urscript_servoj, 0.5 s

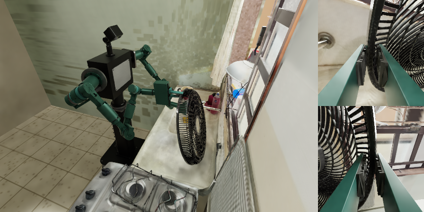R joints -57 89 50 -125 -52 82 -53, 538 -168 468, 99 -4 12, -12 0 99, 13. L joints 44 87 -13 -45 67 53 -134, 646 80 196, 96 -27 10, -28 -95 13, 14. Camera 702 -1007 962, -28 78 -56, 94 34 0
servoj([-1.0004, 1.5549, 0.8686, -2.1775, -0.9068, 1.4243, -0.9216]) # right
rq_move(215) # right
servoj([0.7670, 1.5238, -0.2204, -0.7903, 1.1653, 0.9277, -2.3335]) # left
rq_move(210) # left

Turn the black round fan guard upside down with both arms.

servoj([-1.1613, 1.4085, 0.6867, -2.1862, -1.1823, 1.3177, -0.6469]) # right
rq_move(255) # right
servoj([0.7571, 1.5690, -0.2133, -0.7201, 1.1274, 0.8819, -2.2973]) # left
rq_move(231) # left
